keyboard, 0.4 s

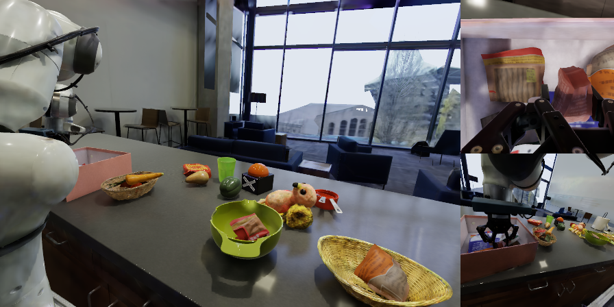R -678 315 846, -4 98 -18, -94 2 34, 43. Camera 382, 1 23 97, 100 -4 0

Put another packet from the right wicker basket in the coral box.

> a1 f10 x1
